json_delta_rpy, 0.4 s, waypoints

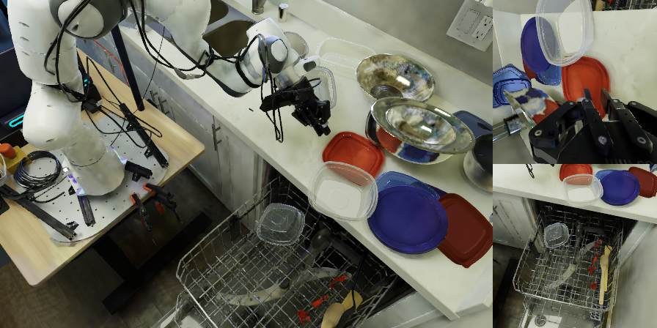R 496 -485 91, 4 -71 -70, -3 70 -71, 21. Camera -112 -733 812, 42 38 -82, 67 -74 0

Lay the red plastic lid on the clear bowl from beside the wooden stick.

{"arm": {"position": {"x": 17.1, "y": 2.7, "z": -17.3}, "rotation": {"roll": 0.5, "pitch": 0.4, "yaw": 3.1}, "grip": 0.25}}
